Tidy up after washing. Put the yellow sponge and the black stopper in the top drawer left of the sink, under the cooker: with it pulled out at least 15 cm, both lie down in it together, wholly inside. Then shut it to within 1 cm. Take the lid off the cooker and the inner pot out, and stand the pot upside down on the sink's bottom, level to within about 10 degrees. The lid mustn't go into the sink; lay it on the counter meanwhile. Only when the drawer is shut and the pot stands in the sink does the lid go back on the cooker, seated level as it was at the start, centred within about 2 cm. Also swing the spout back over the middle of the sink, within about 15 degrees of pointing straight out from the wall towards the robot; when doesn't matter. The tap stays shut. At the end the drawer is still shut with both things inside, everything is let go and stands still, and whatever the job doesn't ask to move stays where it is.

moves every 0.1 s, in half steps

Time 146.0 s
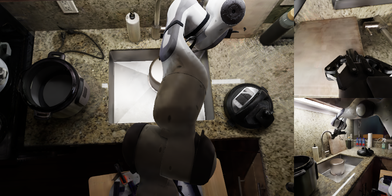C577 R561688391502577564400500503026e513624243

R501502497500500500474
R501502497500500500474
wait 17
R498502478498506501490
R495502458498512501490
R491502435498520501490
R487502414498528501490
R481502397497532502490
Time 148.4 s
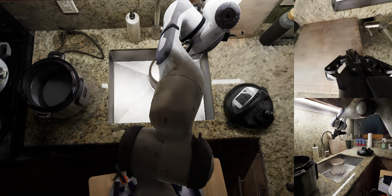C577 R561688388508576565401501510026e511622241

R475502386495534503490
R467502382496536505490
R460502381497538507490
R453502386498540508490
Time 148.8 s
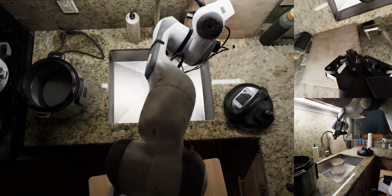C577 R559688378520576562404504527025e505617233

R446500390500542507490
R441500396501542509490
R435500402504540510490
R431500411505538511490
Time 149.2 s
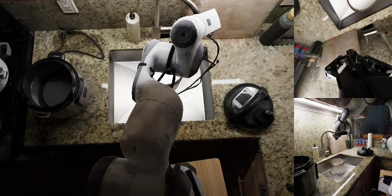C577 R553688366534576555412506546024e497613224

R429500419506538513490
R426500428506540513490
R425500436505540511490
R425500443505542509490
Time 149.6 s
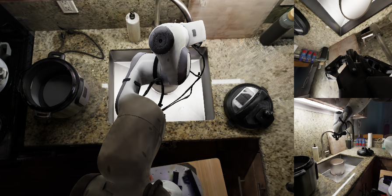C577 R545688356541577549421504561025e487612216

R424500448506544506490
R420500453507544503490
R416500458507544503490
R413500462507544503490
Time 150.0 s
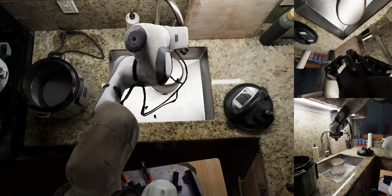C577 R537688350549577541433504574024e476615213

R409500467508544505490
R406500473508544505490
R405500479508544505490
R404500486508544505490
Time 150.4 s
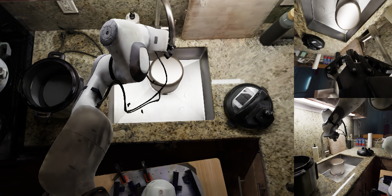C577 R525688345558576529451504587024e464622211

R405500490508544505490
R414500497508540505490
R423500500508536505490
R448500504506526506490
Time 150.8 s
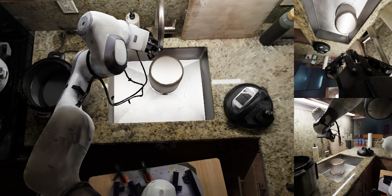C577 R514688344563575519467504594024e457628212

R465500505506518506490
R480500505507512507490
R485500507507508507524
R487500506507506507524
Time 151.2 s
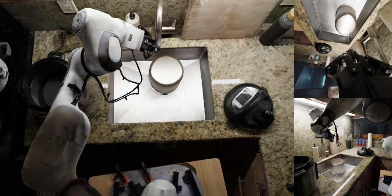C577 R512688344564575517470504595024e456630213

R489500505507506507524
R495498503503504505517
R503498498500504504509
R507500496
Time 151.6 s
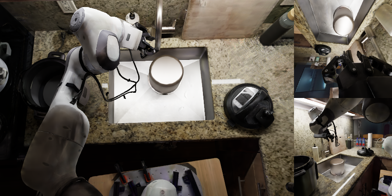C577 R510688345563576518472499596048e456630214

R506500494
R502500492
R498500492
R499500494
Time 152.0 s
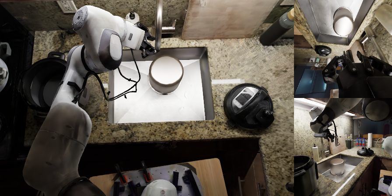C577 R511689345561577518473499596048e457629214

R499500494
R500498496
R491492494
R481488493
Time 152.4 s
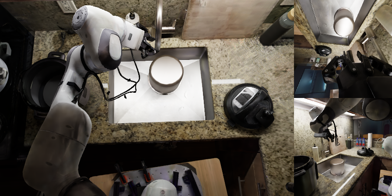C577 R510689345561577517473500596048e458629214

R476486491
R481488493
R484488493
R488488491
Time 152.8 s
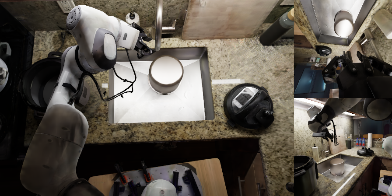C577 R507688344561577517472501596048e457629213

R488486491
R487486490
R487484490
R492486491
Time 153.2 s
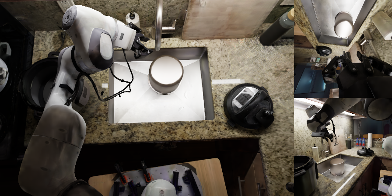C577 R504687344561577517472501596048e457629212

R498486492
R501488494
R504490495
R504490495
R504490495
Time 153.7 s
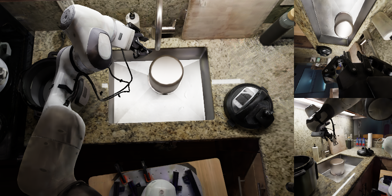C577 R503686343561577517472501596048e457629212

R504492495
R501496494
R502500496
R502502496
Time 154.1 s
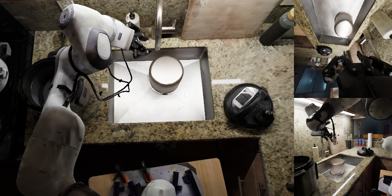C577 R503685343561577517473500596048e457628211

R503504498
R503504498
R503502501
hold
